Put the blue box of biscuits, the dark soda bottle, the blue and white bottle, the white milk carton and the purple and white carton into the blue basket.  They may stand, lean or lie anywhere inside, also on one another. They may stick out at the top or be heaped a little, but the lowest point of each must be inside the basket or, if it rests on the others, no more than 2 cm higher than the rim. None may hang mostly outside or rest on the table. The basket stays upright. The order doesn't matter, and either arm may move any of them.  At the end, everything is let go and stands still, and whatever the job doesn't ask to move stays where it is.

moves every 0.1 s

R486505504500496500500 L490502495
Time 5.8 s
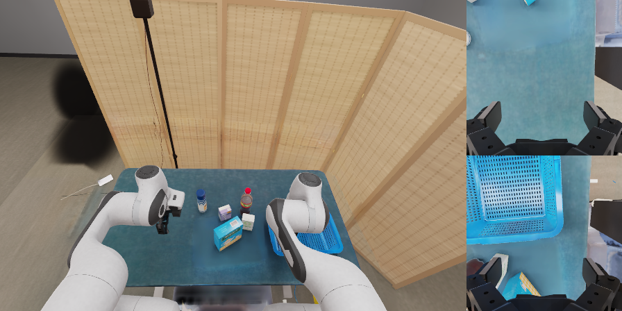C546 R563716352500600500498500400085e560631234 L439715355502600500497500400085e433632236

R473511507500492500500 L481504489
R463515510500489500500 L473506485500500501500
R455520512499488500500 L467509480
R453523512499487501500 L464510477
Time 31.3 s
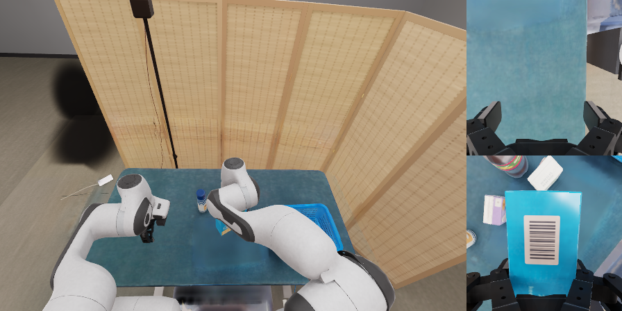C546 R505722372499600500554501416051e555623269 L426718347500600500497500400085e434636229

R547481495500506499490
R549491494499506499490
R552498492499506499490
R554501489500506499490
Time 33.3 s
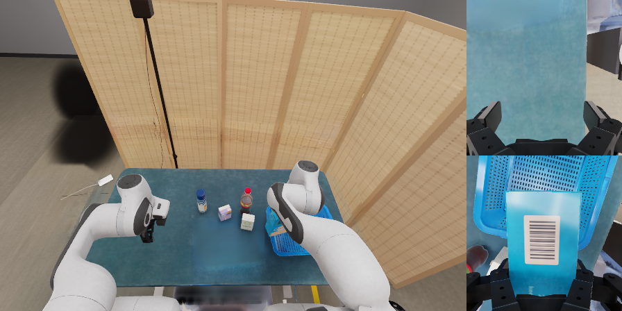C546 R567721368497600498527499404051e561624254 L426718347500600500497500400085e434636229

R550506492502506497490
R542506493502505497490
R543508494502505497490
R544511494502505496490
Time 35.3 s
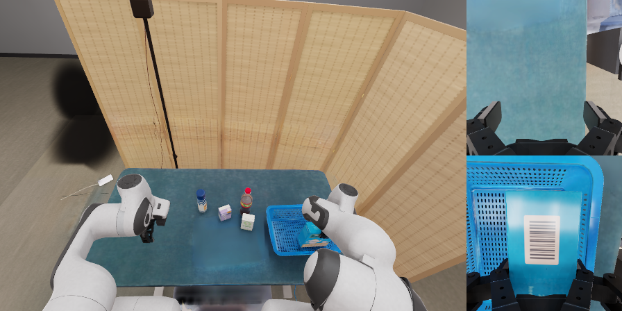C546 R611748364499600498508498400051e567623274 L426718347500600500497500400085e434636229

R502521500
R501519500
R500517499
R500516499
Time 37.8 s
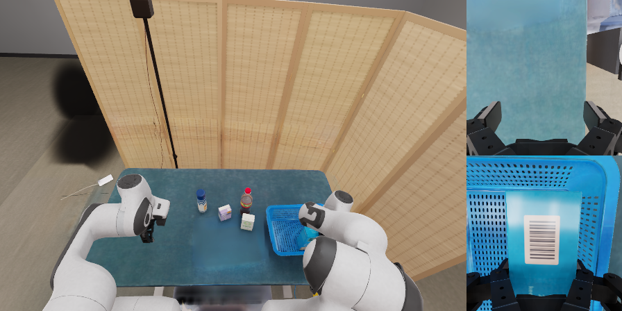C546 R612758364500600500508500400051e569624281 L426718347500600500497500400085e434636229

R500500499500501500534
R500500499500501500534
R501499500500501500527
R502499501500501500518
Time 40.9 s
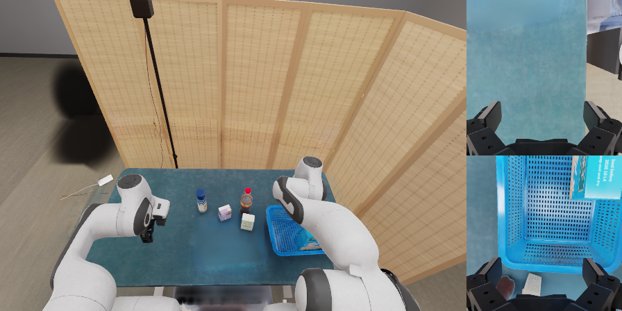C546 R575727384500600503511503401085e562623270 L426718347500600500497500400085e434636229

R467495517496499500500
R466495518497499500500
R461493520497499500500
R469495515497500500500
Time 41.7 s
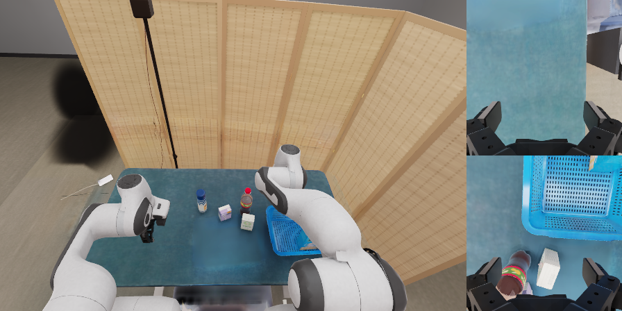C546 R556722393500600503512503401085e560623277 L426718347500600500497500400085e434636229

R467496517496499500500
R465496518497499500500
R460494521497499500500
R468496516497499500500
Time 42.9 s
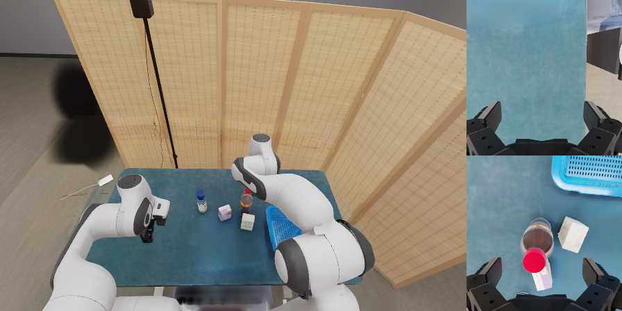C546 R530723406499600500514500401085e555627293 L426718347500600500497500400085e434636229

R491517507
R491514508
R492512508
R492512508
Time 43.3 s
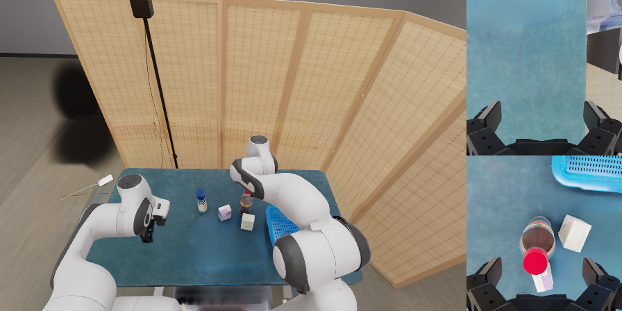C546 R529726407499600499514499401085e554627295 L426718347500600500497500400085e434636229

R492512508
R493511508
R494509507
R495506507
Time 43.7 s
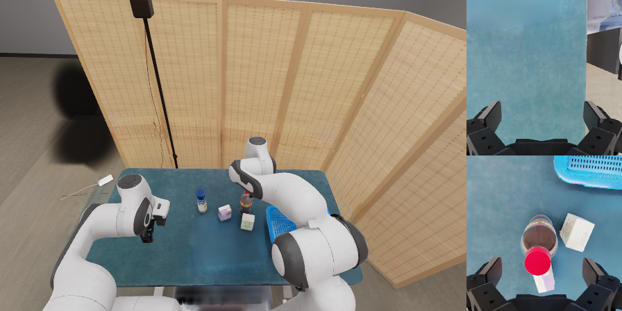C546 R527728407499600499514499401085e554628297 L426718347500600500497500400085e434636229

R496505506
R497504506
R497504505
R497504505
R498503504
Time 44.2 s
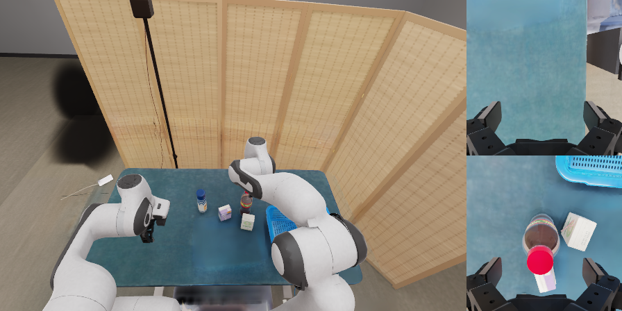C546 R527729408499600499514500401085e554628297 L426718347500600500497500400085e434636229

R499502503
R501501502
R502500502
hold
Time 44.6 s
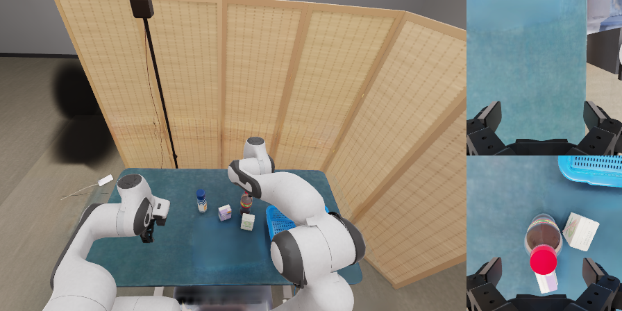C546 R526730409500600500514500401085e553629298 L426718347500600500497500400085e434636229

hold
hold
hold
hold
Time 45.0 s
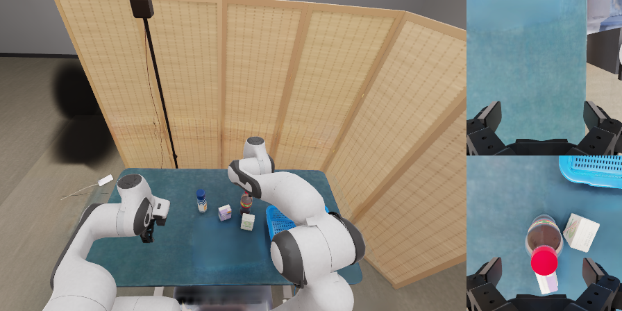C546 R526729409500600500514500401085e553629298 L426718347500600500497500400085e434636229

R500500498500499500476
R499501497500499500476
R499512497500499500479
R499524497500499500489
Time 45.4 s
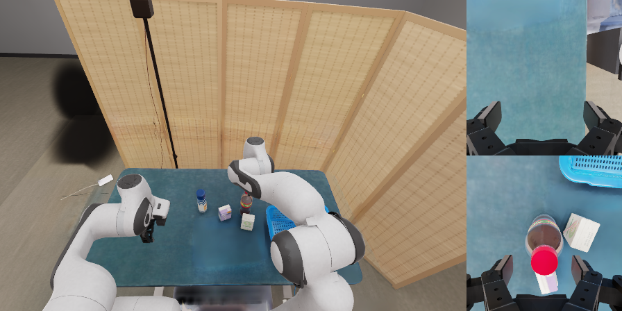C546 R526730409500600500515500401062e553629299 L426718347500600500497500400085e434636229

R500527497
R500526496
R501517497500500500460
R500508497500500500460
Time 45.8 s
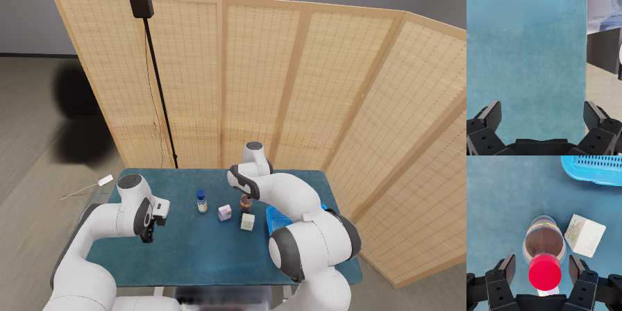C546 R526737409500600499515499401052e553630301 L426718347500600500497500400085e434636229

R501503497500500500460
R501501497500500500460
R501500497500500500462
R501500497500500500470
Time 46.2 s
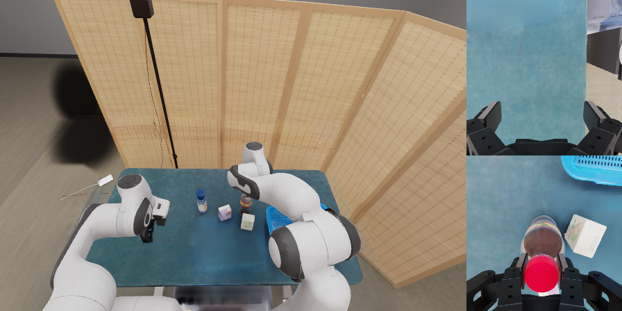C546 R526737409500600499515499401030e553630302 L426718347500600500497500400085e434636229

R501500497500500500470
R501500497500500500470
R501500497
R501500497
R501500497
R501500497
R501500497
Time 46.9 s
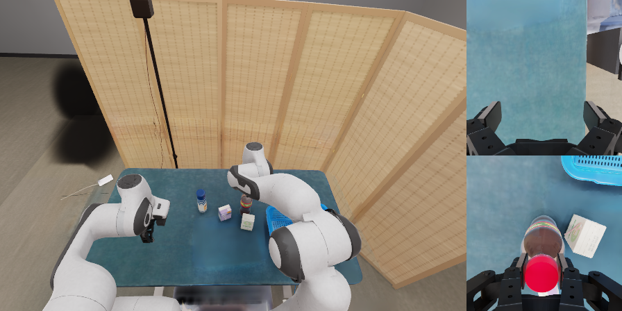C546 R526737409500600500515500401030e553630301 L426718347500600500497500400085e434636229

R500500497
R500500498
hold
R500496499
R500491499
R500481499
R500471499
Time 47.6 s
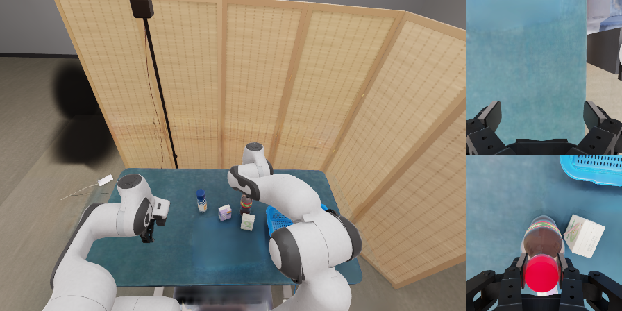C546 R526737408500600499515499401030e553629300 L426718347500600500497500400085e434636229

R500456500
R499442501
R499434504
R498431505
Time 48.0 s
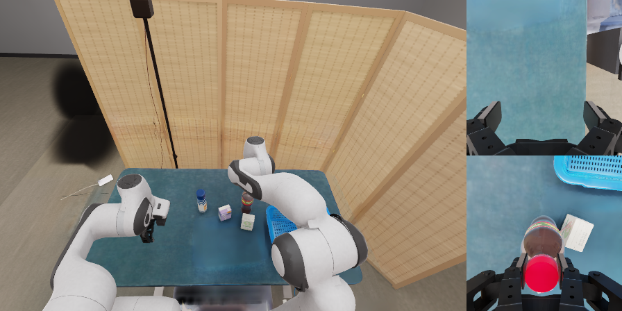C546 R527726407501600499515499401030e554628296 L426718347500600500497500400085e434636229

R498433505
R497436505
R497453505
R497468505
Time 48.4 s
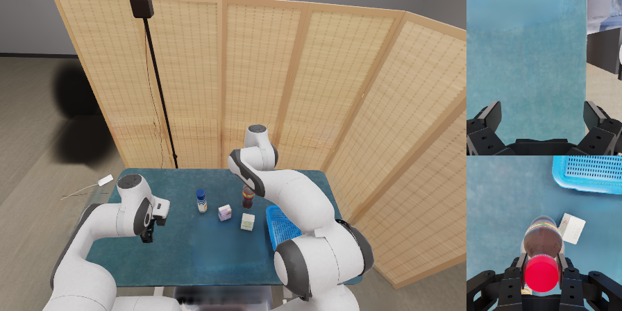C546 R527711407501600500515500401030e554626292 L426718347500600500497500400085e434636229

R497481505
R497487505
R496489505
R496492506
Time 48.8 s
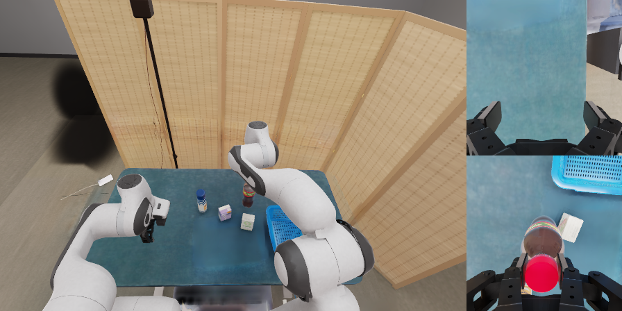C546 R527708407501600500515499401030e554626292 L426718347500600500497500400085e434636229

R496496505
R497500503
R498502502
R499502500
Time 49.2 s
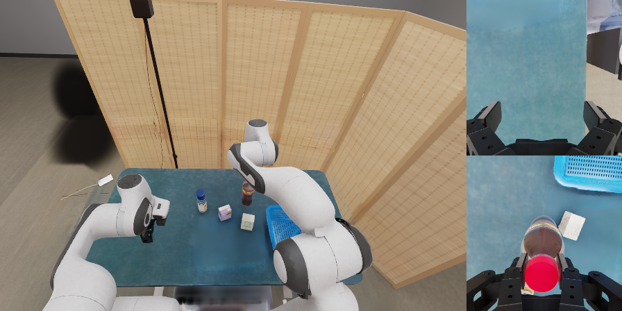C546 R526707408500600499514499401030e554627293 L426718347500600500497500400085e434636229

hold
hold
hold
hold
R510491490
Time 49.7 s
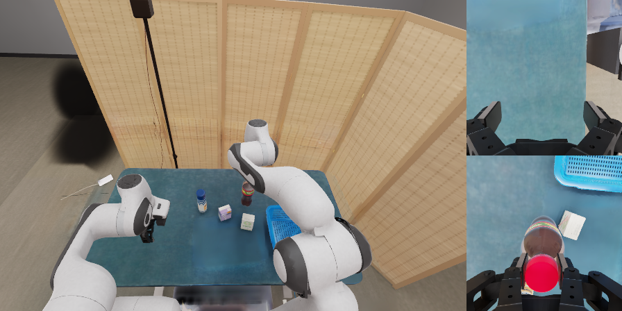C546 R526708409500600499515499401030e554627293 L426718347500600500497500400085e434636229

R520484481
R522483480501501500490
R530484472
R535489466
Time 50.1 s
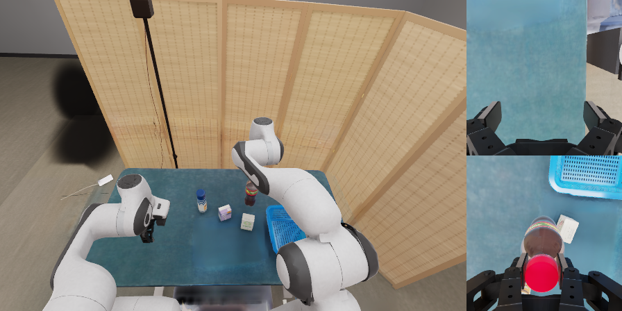C546 R532703405500600499515499401030e556625289 L426718347500600500497500400085e434636229

R539493460501502500490
R531497466
R531500464
R532501463501502501490
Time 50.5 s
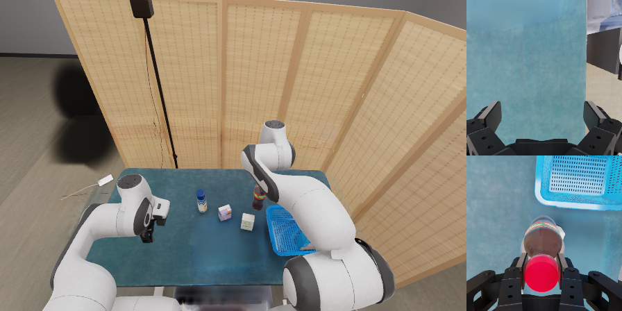C546 R541700397500600499513499401030e558624280 L426718347500600500497500400085e434636229

R536502460
R530502467
R531502466
R531502464502502500490
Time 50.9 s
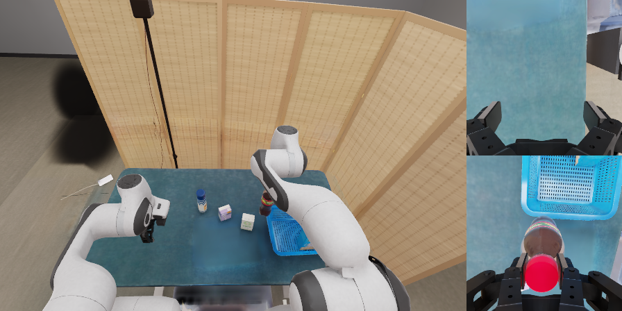C546 R549700391500600499512499401030e559623272 L426718347500600500497500400085e434636229

R535503461
R529503467
R531503466
R533503465501501499490
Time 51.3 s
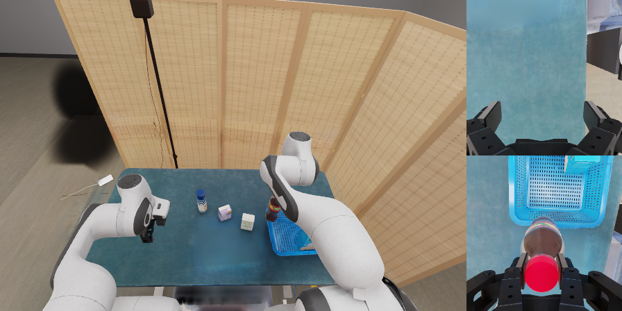C546 R558700382498600499510499401030e561623263 L426718347500600500497500400085e434636229

R538504462
R532504468
R533510467501501498490
R534515466501502497490
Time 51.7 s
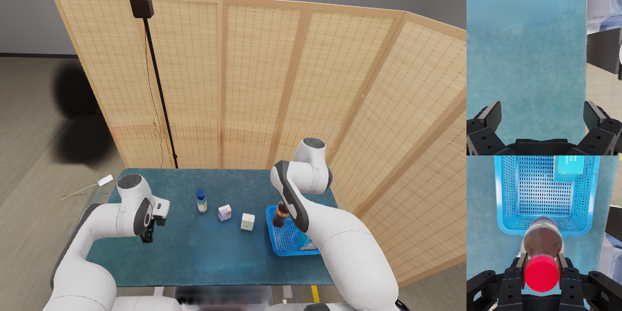C546 R566700374497600499509499400030e562624255 L426718347500600500497500400085e434636229

R537520463501502497490
R530517471502501497490
R525526476502500497490
R520535481503500497490
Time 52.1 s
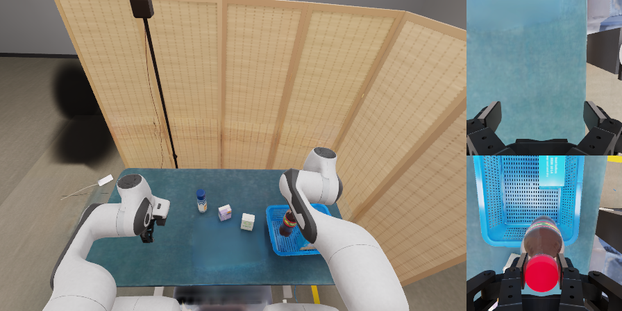C546 R574705366497600497507497400030e562625250 L426718347500600500497500400085e434636229

R520545484503500496490
R517538488503500496490
R514541491503499497490
R510541494504499497490
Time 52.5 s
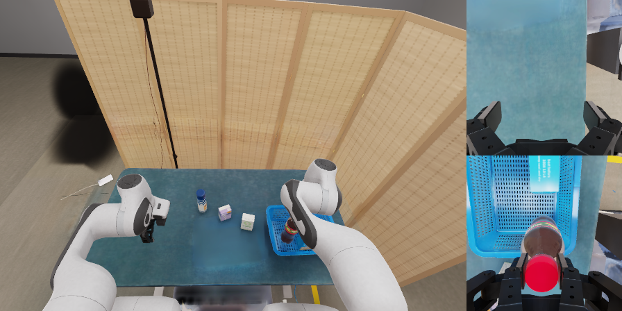C546 R577715363497600497506497400030e562626249 L426718347500600500497500400085e434636229

R509542496504499497490
R509541496503499497490
R508531497503499497490
R508527499502499497490
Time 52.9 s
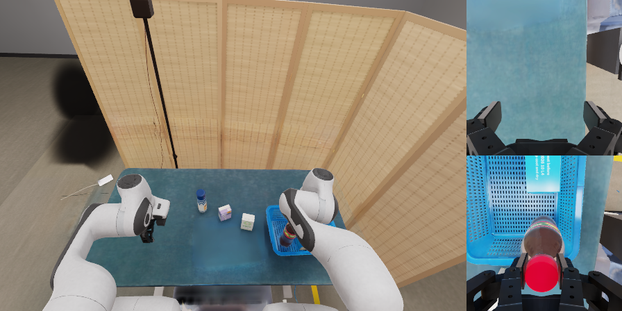C546 R577725362497600498507498400030e562625250 L426718347500600500497500400085e434636229

R508523500503499497490
R508522501503499497490
R508521500502499497490
R507520500502499497490
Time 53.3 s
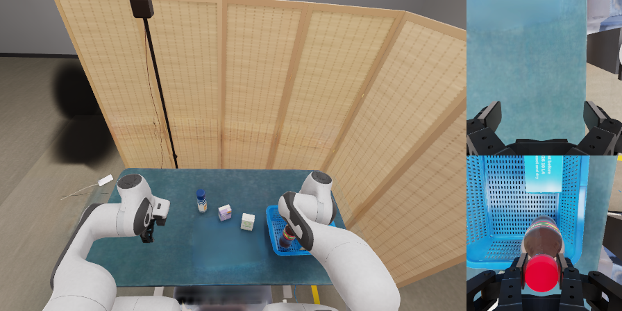C546 R577729362497600498507498400030e562625252 L426718347500600500497500400085e434636229

R507518500502499496490
R507517500502499496490
R507517500502499497490
R507517500503500497490
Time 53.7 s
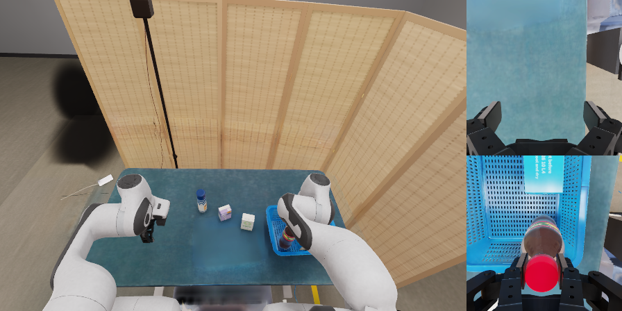C546 R577731362497600498507498400030e563625253 L426718347500600500497500400085e434636229

R507514500503500497490
R507511499502500497490
R506509499502499497490
R506508499502499497490
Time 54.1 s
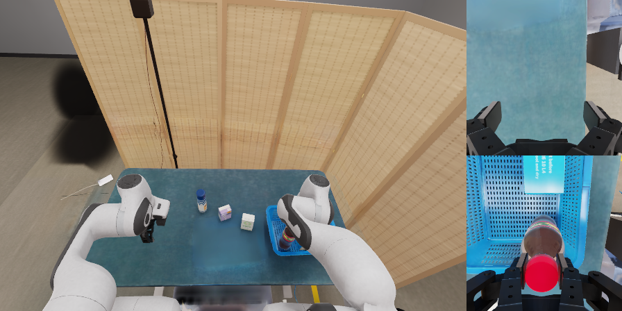C546 R578733362497600498507498400030e563624254 L426718347500600500497500400085e434636229

R506507499502499497490
R506507499502499497490
R505507499502500498490
R504505499
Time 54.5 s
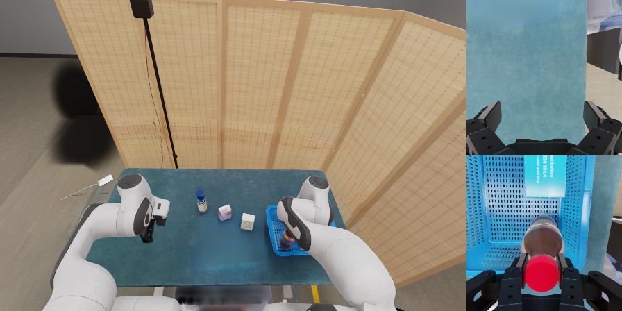C546 R579735362499600499508499400030e563624254 L426718347500600500497500400085e434636229

R502502499
hold
hold
hold
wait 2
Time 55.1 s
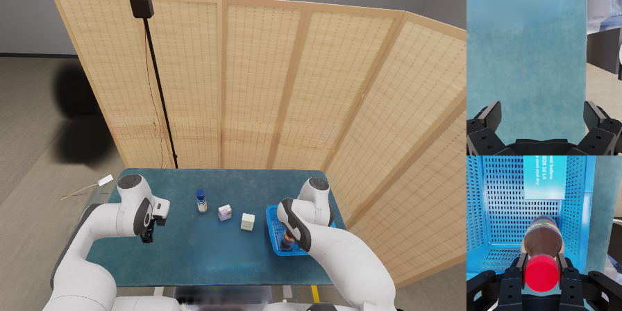C546 R579735362500600500507500400030e563624254 L426718347500600500497500400085e434636229

R499498500500500500523
R499498500500500500523
R499499500500500500523
R499500499500500500516
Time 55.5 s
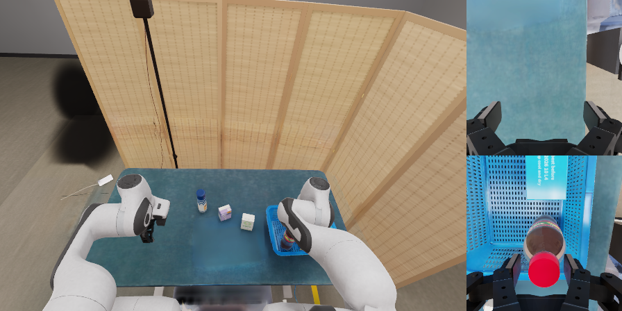C546 R579734363500600501507501400050e563625253 L426718347500600500497500400085e434636229

R499503498499500500507
R499505497
R499506497
R499506497
R499505498
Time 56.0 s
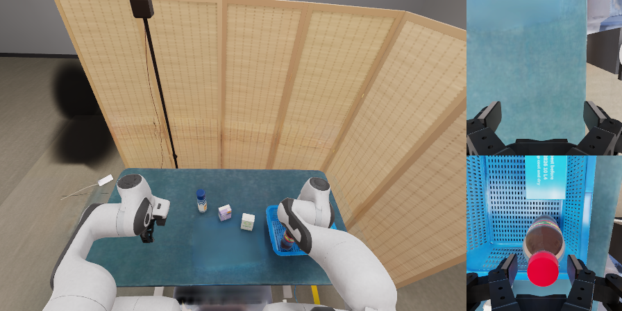C546 R579734362500600501508501400053e563625253 L426718347500600500497500400085e434636229

R500503499
hold
hold
R499485501
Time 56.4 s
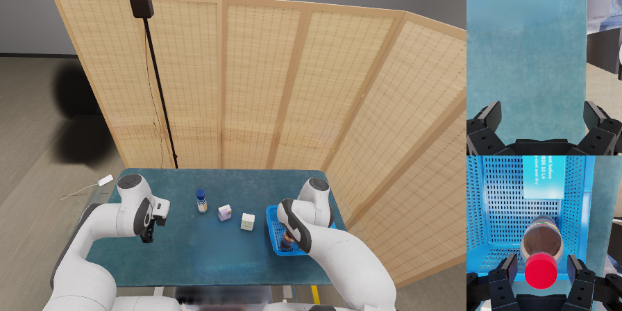C546 R579735362500600500507500400053e563625253 L426718347500600500497500400085e434636229

R499470501
R489453506500499500500
R478441510500497500500
R465456515500495500531
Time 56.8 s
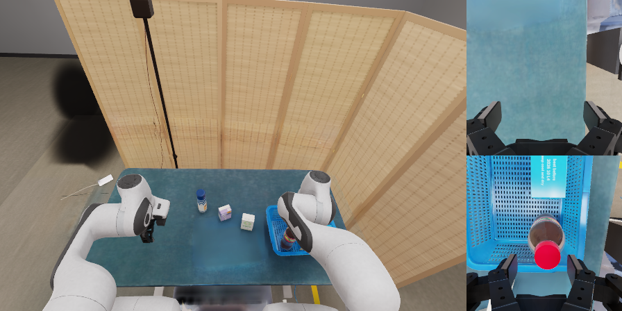C546 R577725364501600500509500400055e562625251 L426718347500600500497500400085e434636229

R456476517500495501531
R453496518499495502528
R452510517498495503519
R454516520498496503510
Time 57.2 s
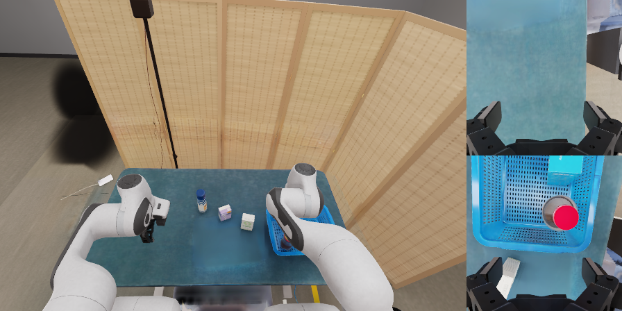C546 R565722368502600500515500401084e562625253 L426718347500600500497500400085e434636229

R455519524499496503500
R455521527500496503500
R454521528501496503500
R454521528501496503500
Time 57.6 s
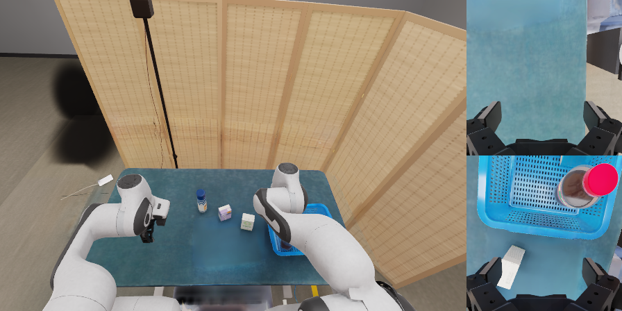C546 R553729373503600500520499402085e561623262 L426718347500600500497500400085e434636229

R454521528500496503500
R454521528500496503500
R454521528500497503500
R454522528501497504500
